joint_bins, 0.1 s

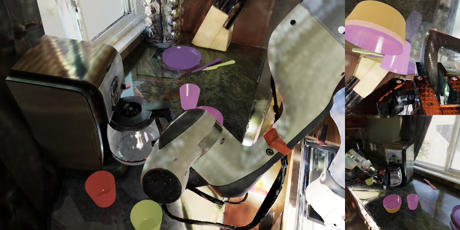R joints 62 10 -29 -132 -54 110 122, 472 79 110, 25 -80 -55, 86 44 -25, 18. Camera 279 547 684, 29 -65 -70, -91 -41 0

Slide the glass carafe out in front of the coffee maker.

129 123 130 122 130 124 132 0
